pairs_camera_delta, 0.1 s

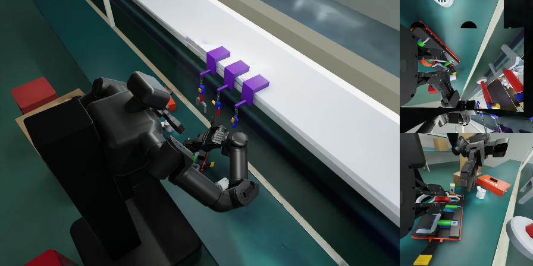R -69 73 1481, -64 22 74, 70 57 44, 18. L -95 -13 1522, 68 72 14, 30 -10 -95, 32. Camera 1292, -1 -65 -76

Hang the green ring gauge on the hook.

R: position x=-1 y=+0 z=+0 rotation rx=-0.1 ry=-0.2 rz=+0.2 grip=-18 | L: position x=-54 y=+37 z=+19 rotation rx=-4.0 ry=-15.7 rz=+1.7 grip=+1
